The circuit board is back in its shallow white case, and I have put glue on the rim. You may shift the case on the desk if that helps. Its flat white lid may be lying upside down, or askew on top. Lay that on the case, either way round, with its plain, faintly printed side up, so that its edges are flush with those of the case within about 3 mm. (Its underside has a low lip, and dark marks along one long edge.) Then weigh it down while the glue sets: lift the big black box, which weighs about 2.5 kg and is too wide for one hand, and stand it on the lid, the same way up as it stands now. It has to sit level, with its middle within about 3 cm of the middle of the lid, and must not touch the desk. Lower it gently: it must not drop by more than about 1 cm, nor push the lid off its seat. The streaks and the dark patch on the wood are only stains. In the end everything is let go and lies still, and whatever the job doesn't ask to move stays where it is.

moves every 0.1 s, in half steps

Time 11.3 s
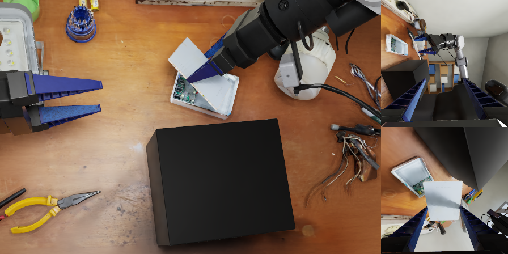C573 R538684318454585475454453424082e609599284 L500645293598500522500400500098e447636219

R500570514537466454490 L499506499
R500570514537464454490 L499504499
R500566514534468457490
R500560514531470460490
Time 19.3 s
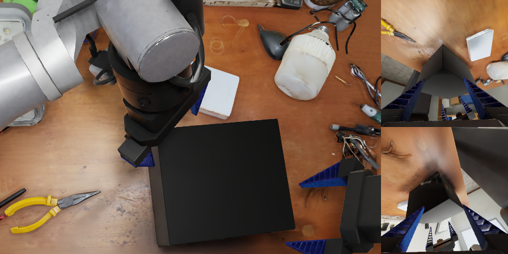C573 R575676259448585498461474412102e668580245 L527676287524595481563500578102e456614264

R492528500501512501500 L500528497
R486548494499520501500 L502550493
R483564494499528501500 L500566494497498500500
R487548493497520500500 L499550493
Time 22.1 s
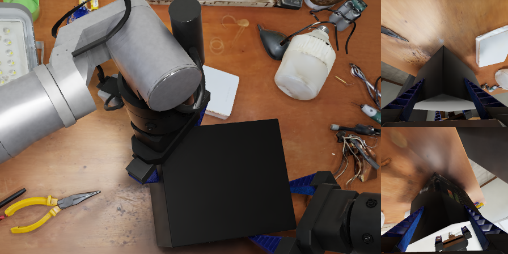C573 R567690260449585510441474424104e666602244 L531689283524595480561501579104e459621261

R470464518505490511500 L532476484497498489500
R471454525507486513500 L530466485497494489500
R470446529508482512500 L532460484497490489500
R471440533508480512500 L530452482499486487500
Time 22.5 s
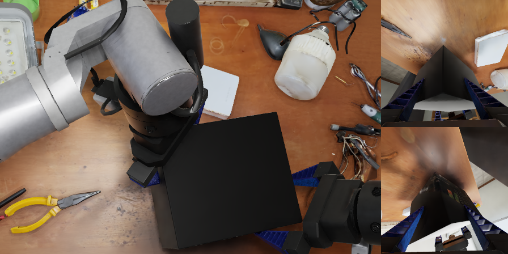C573 R568686263449586506447473419104e666595248 L530685282525595482555501584104e456620260

R471438533507478513500 L530450482499484487500
R471440542507480513500 L531452492499486487500
R469444549508482512500 L534454504499488487500
R467452561510486513500 L535460522500492489500
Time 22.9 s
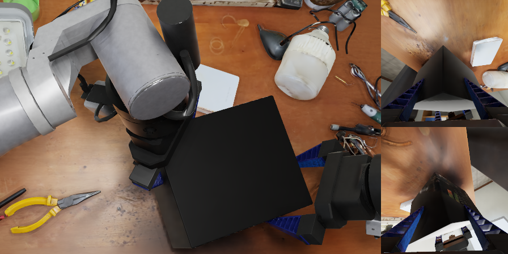C573 R569680268448586499457473414104e663585254 L529680283527595485544501590104e454618259

R467458573510490513500 L534466536500496489500
R465464583508492512500 L537472548502498487500
R465466585508494512500 L537474550502498487500
R465466588510496510500 L538472552500498486500
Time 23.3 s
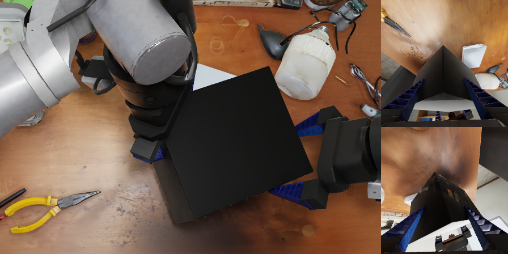C573 R569679280447585496462472412104e660582258 L528678293528595487540501591104e457616262

R466466590508496509500 L540472553499498487500
R466466590508496509500 L541472555500498489500
R466468590508496509500 L542474553502498487500
R465470588508496509500 L542476553500498486500
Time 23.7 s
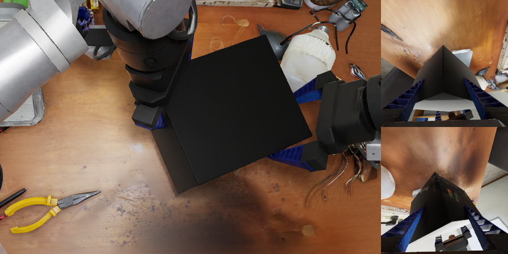C573 R569678294448585495465473410104e656585263 L528677305528595488537501593104e462615267

R464472587507496510500 L542478553500498486500
R462470582507496510500 L543478551502498487500
R463470574507498510500 L544478544502500487500
R463470563507498510500 L544476535502500487500
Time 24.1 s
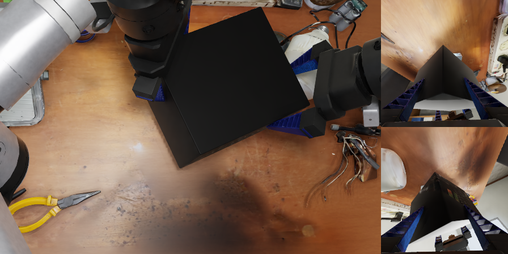C573 R569678305448585493468473409104e652589267 L528678314529595489534500594104e467613270

R463470551507498510500 L545478527502500487500
R461468546504500510500 L546478522502502487500
R461468540504500510500 L546478520502502487500
R461468537505500511500 L546478514502504487500
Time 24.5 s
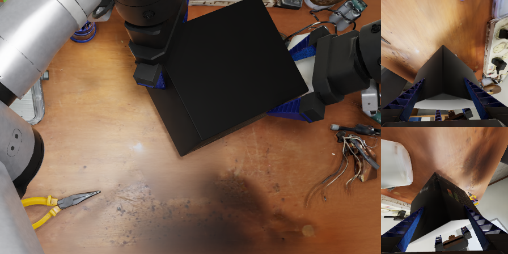C573 R569679310448585492470473409104e649592270 L527678319529595490532500595104e471612273

R460468533505500511500 L546478511502504487500
R460468527504502510500 L546478508502504487500
R458468526504502510500 L547478505503504489500
R460468527504500510500 L548480507503504489500
